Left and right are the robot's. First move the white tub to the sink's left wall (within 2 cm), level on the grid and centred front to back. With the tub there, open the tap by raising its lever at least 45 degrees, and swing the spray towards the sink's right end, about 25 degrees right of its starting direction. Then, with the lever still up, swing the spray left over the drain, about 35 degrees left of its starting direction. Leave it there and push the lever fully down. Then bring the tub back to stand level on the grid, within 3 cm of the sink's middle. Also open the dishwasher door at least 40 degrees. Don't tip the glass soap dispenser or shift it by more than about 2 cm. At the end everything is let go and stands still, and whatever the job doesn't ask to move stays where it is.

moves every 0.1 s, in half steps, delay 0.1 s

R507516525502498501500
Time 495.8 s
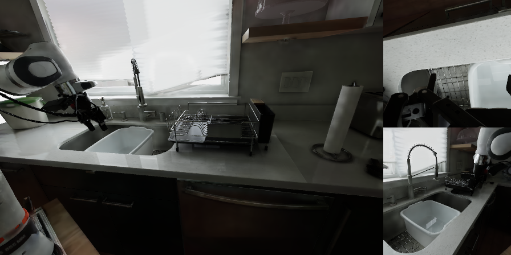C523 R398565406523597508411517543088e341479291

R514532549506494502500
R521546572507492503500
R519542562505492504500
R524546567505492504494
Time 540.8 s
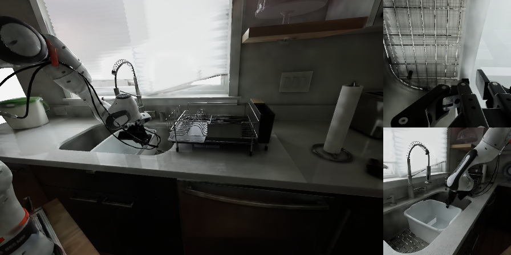C523 R422616461504595530401499517018e380482364

R537504509505504498490
R535504509505504498490
R535504509506506496490
R534504506504506495490
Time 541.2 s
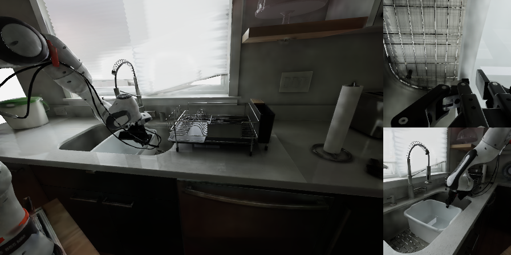C523 R423616461503595530401498516018e381482364

R534504506504506495490
R534504506504506495490
R534504506504506495490
R534504506504506495490
R534504506504506495490
R524500504503504497514
R514498502503502499507
R506486496500502500528
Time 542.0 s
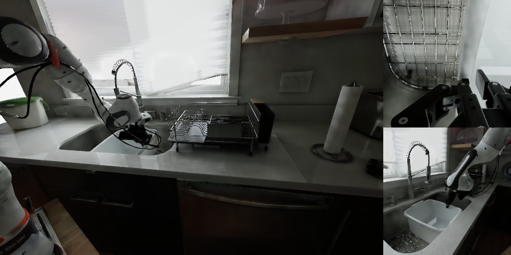C523 R423616461504595530401499516022e381482364

R495474491499500502520
R490430476499498502522
R487386460499498502512
R503370425503508508505
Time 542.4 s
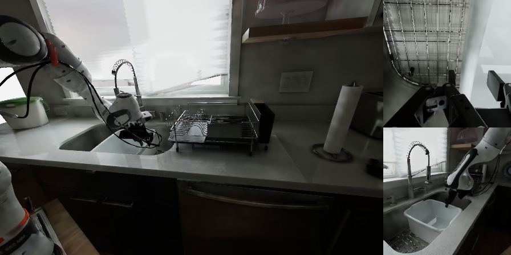C523 R424613462504595531401499516048e380480362

R516372391507520514500
R525410374509528519500
R529446371512532523500
R527474381512530523500
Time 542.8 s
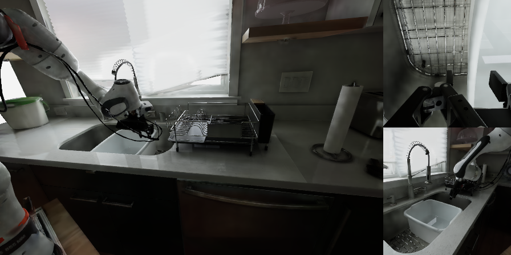C523 R430596452502594535403493524052e377473348

R527486390512528523500
R529488397512528523500
R529486401515526521500
R530482404517526522500
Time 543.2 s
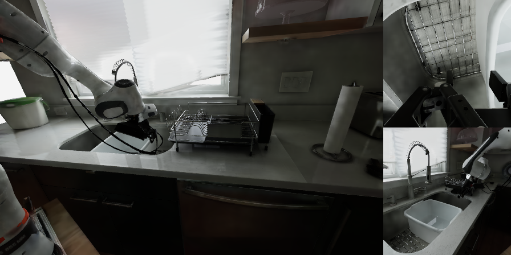C523 R438595437500591540409483538052e376471339

R529480406517526522500
R528480408517526522500
R528480410518528523500
R527480411518528523500
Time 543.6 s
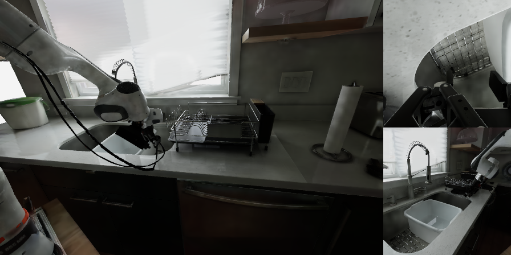C523 R446593424498588547418472549052e376470332

R527480411519528521500
R528480414519528521500
R528480414519528521500
R527480416519526521500
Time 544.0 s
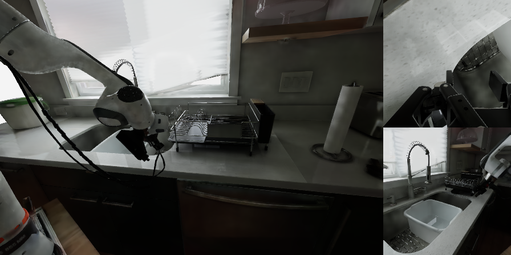C523 R454592412497584554429461558052e375469327

R528480419521526522500
R530480419521528522500
R531480422521528522500
R533480423521528522500
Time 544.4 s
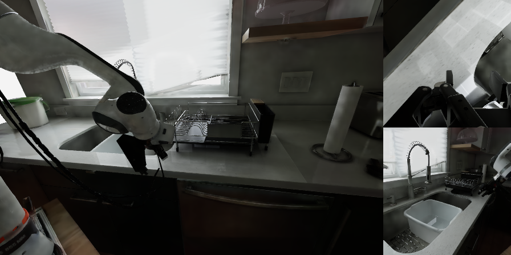C523 R461590399498580560442450564052e376469323

R534480425522528520500
R537480429522528520500
R542488431524528519500
R549496432526528520500
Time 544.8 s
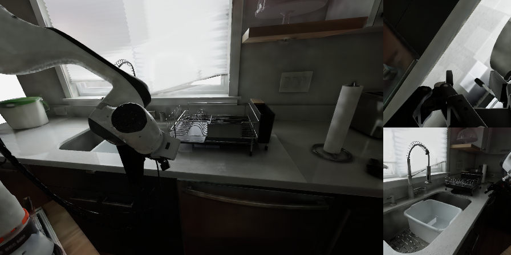C523 R468589386500574567457439567052e377469320

R548506438524524519500
R551522441526522520500
R556536445529522519500
R553540453526520515500
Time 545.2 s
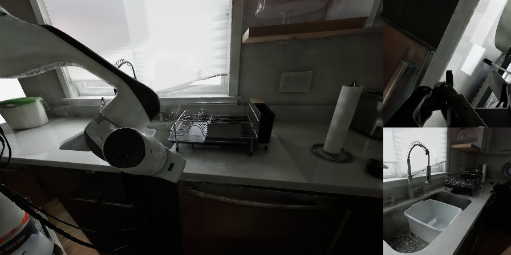C523 R474589376503564577472427562052e381470321

R554556454529518514500
R557564459531516513500
R552564464529514513500
R554576464529512513500
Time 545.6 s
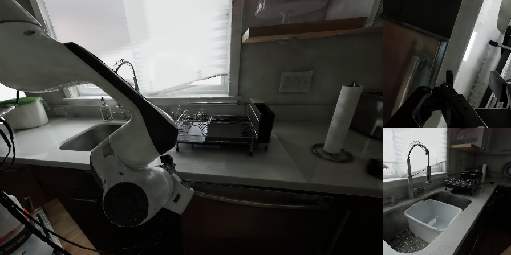C523 R481594369508551585482416552052e394475330

R553582466532512511500
R549576473531510509500
R549582473535510510506
R550584474537510511506
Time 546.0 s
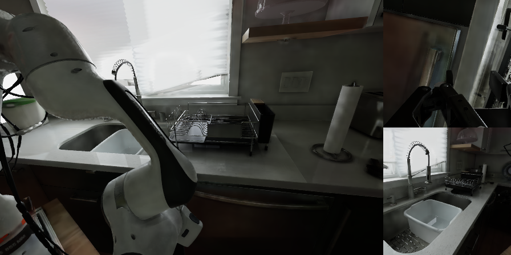C523 R488604364512538592489409539053e412486337

R547574476535510510505
R549578473537510509500
R551578472540512508500
R549568473538510508500
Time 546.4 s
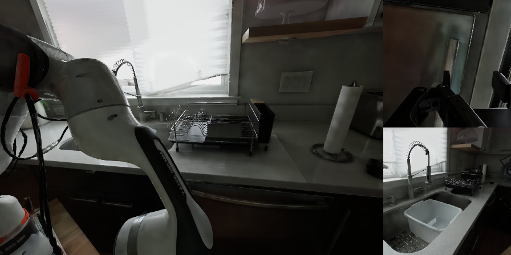C523 R494615360516523596495403524058e428501336

R553560499537510509500
R556552526537510509500
R549526558527506507500
R537506572518502508500
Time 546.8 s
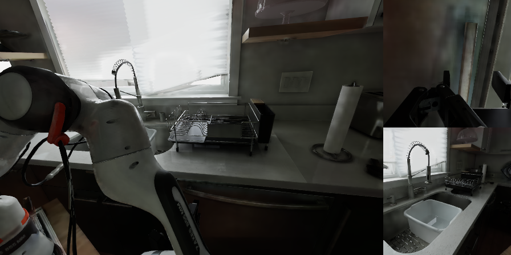C523 R500625359522507597497400508058e438516331

R529488571512500507500
R523478553508500508500
R520482541503502508500e491484505
R516486533502504510500
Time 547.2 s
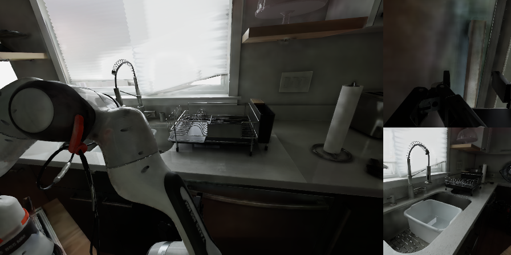C523 R503625369520501598496400502058e440520333

R516488529500504511500
R515488526500504511500
R514488523500504511500
R512488523500504511500
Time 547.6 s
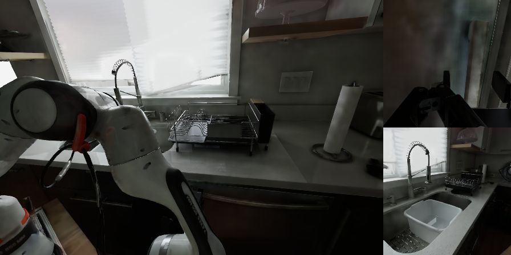C523 R504624373520500598496400501058e440520334

R512490523500504511500
R511492524500504511500
R511492520500504511500
R510492513500504511500
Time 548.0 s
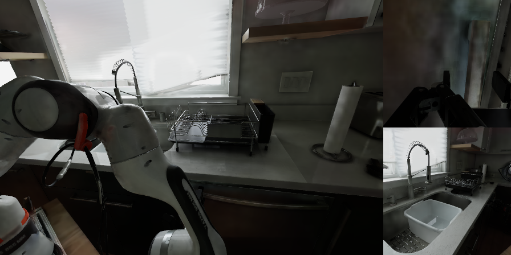C523 R505624376520500598496400501058e439519334

R509492508498504510500
R509492504498506510500
R509492504498506510500
R509492504500504511500
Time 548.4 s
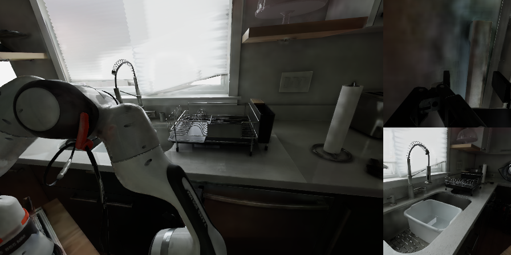C523 R505624377520500598496400501058e439519335

R505490504501504509500
R501492503499502506500
R497496501
R496498500
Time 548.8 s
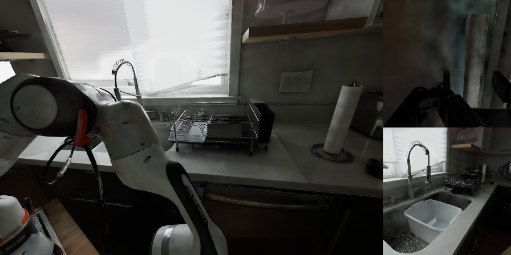C523 R506623377521501598500400502058e439518335

R496500500
hold
hold
hold
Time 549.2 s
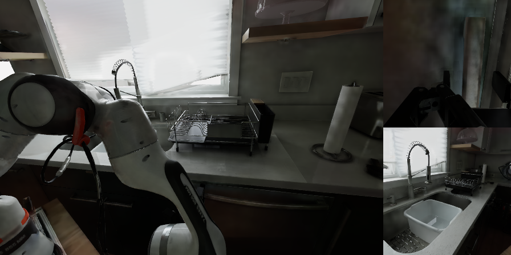C523 R506623377522502598501400502058e438517335

hold
hold
R501504498501500498487
R501508498501500498487
R501508498501500498460
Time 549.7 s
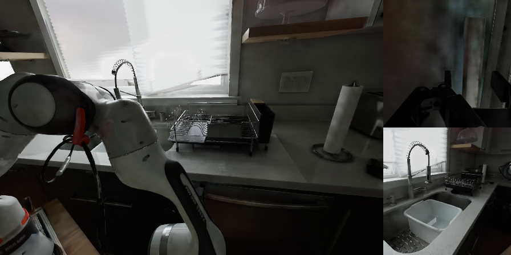C523 R506623377522502598501400502051e438517335

R501508498501500498460
R501508498501500498460
R501508498501500498465
R500506500501500498475
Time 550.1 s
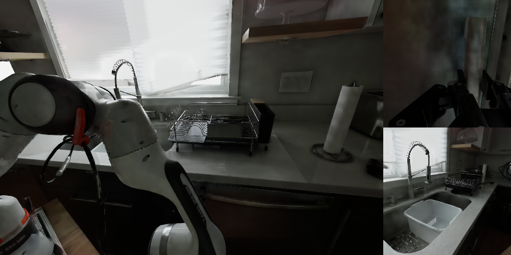C523 R506623377522502597501400502023e438517335

R500502500501500498479
R500502500501500498479
R500502500501500498479
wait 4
R496502479
R493504460
R491504444
R487506429
R486506420
R485506409
R483506406
R483508402
R482508399
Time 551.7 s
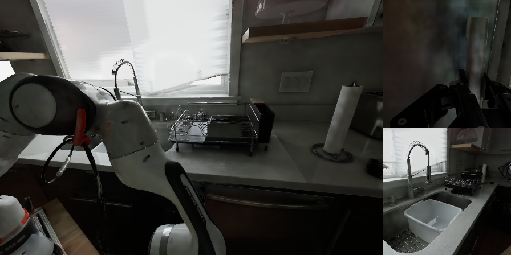C523 R506624377522502597501400502021e439517335

R482508394
R481508392
R480508389
R479508385
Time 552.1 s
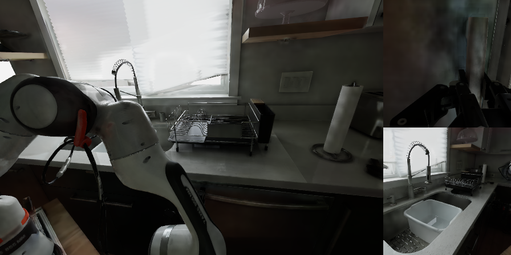C523 R506624377522501598501400501021e439518335

R480508383
R479508380
R478510378
R477510375
R478510373
R479510371
R477510371
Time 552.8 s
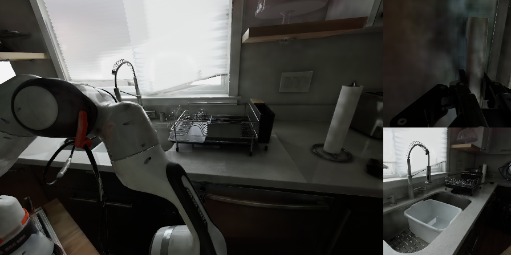C523 R506624377521501598501400500021e439518335

R478510369
R478510369
R478510369
R476510368
R477510366
R477510366
R477510366
R477510364
R477510364
R475510364
R475510364
R475510364
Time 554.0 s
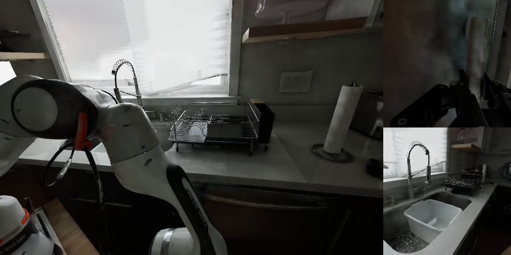C523 R506624376521500598501400500021e439519334

R474516363
R474520363
R475520370
R480518394
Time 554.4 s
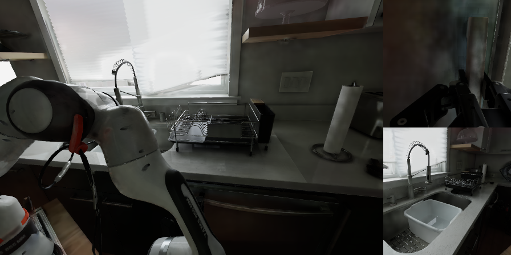C523 R504624369521501598501400501021e440520332

R485516424
R489512450
R490510461
R492508468497494497490
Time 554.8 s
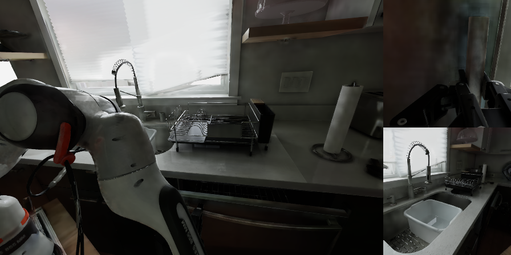C523 R503626359524501597502400500021e441521327

R493508471497494497490
R493508471497494497490
R493508471497494497490
R493508471497494497490
R493508471497494497490
R492508473499494497490
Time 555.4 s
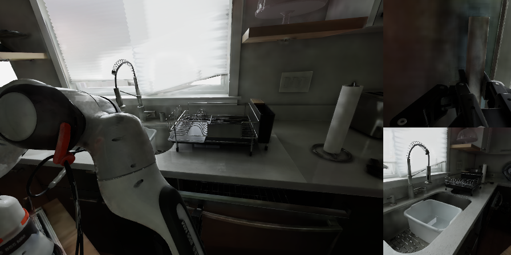C523 R502626358524501597502400501022e441521327

R494506478
R495506485
R497504492
hold
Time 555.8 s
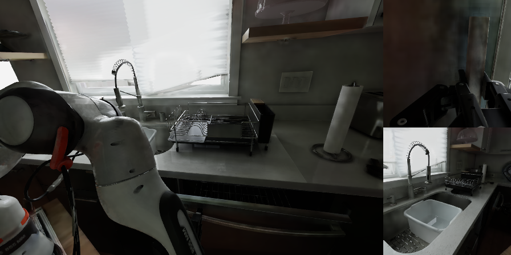C523 R502627355523501597501400501022e441522325

R501500507
R502500512
R502500512
R502500512
R502500512499500497529
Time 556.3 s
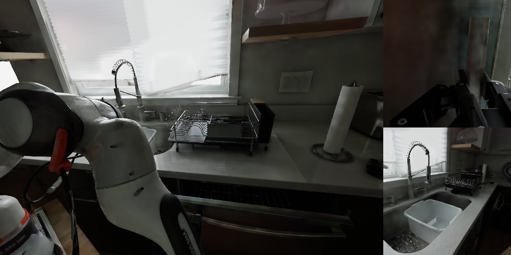C523 R501627354522501598501400501022e442523325

R502500512498500499529
R502500512498500499528
R501500507501502503520
R500500500500502504510
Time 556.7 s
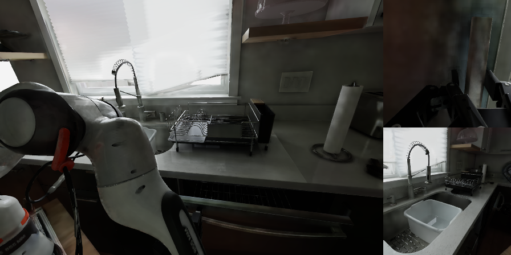C523 R502627356521501598499400502044e442523325

R501500494
R501500494500504504500
R501498494
R501496494
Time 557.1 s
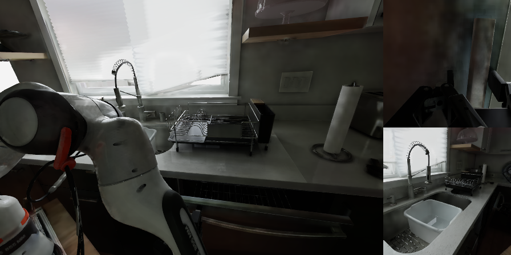C523 R501628356520502598499400502050e442523326

R502494496
R502494496
R503494499
R502494501
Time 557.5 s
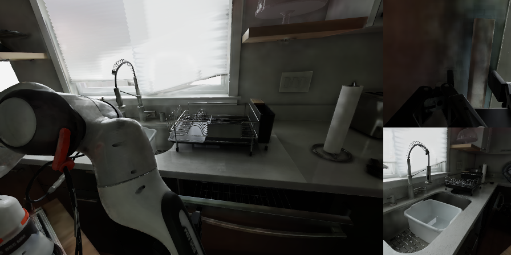C523 R501628355521502598500400502050e442523325

R497490472500502500506
R489488443497502501506
R485486422496500500505
R490472431481498503500
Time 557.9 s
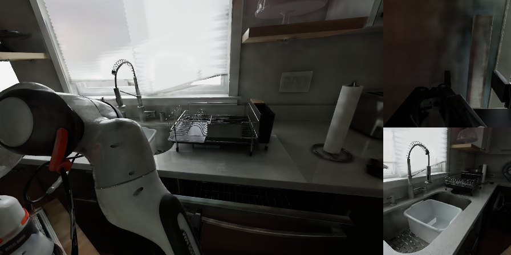C523 R502628351523504597501400504056e441522325

R495456450469494506500
R504446476459494509500
R510440496450492509500
R513442514448492510500
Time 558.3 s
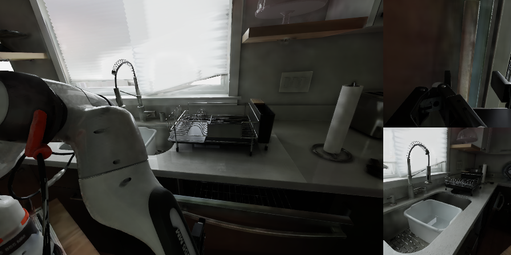C523 R504625340525517595504402517056e438516325

R513446521447494512500
R514454528447494512500
R516458533447494512500e423414552
R519464536448494510500e427426549
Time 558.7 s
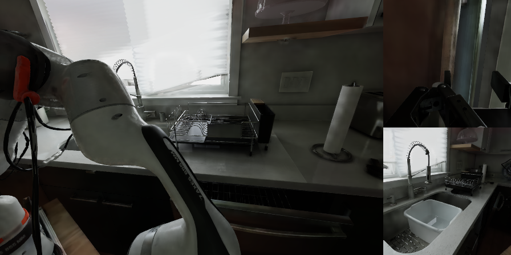C523 R509617343522543587509410542056e429502334

R523466538448494510500
R528478540448494510500
R532490542448494510500
R538508542448494510500
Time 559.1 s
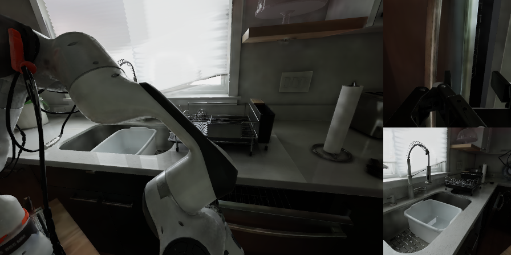C523 R515613349519565574514424563056e420494342

R542518540450494509500
R532520527463492506500
R522532514472492503500
R515542500479492504500
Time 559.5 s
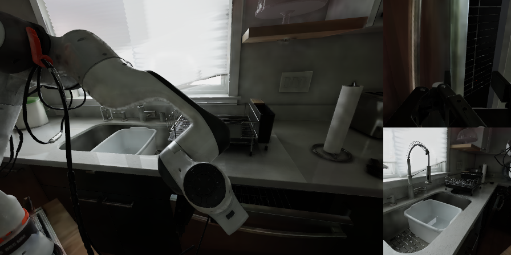C523 R519613356517578560517438576056e417493349

R509546493483492504500
R509538493486492503500
R511534500487492501500
R511528505488492502500
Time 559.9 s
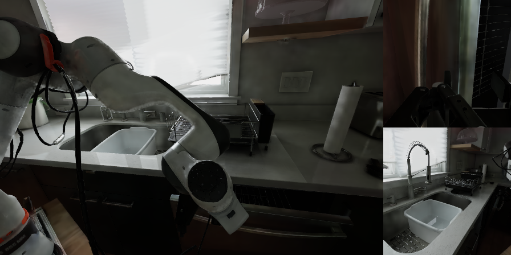C523 R519618355515581556518442579056e418495351

R511528509489492500500
R513528510489492500500
R513530510489492500500
R513528510489492500500
